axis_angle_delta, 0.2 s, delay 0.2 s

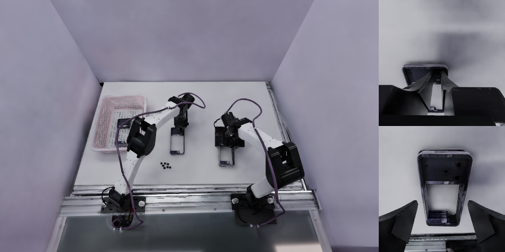R 267 -210 57, 27 -1 -96, -6 -100 0, 91. L 407 32 21, 25 0 -97, 0 -100 0, 15. Camera -158 5 961, 52 -2 -85, -3 -100 1

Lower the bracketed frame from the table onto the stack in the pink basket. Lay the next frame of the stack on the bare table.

right position: 0.0 -0.1 -1.4; rotation: 0.01 -0.03 -1.00 0.9; gripper: 9.2
left position: -0.6 0.1 4.1; rotation: 0.02 -0.89 -0.45 0.3; gripper: 1.8
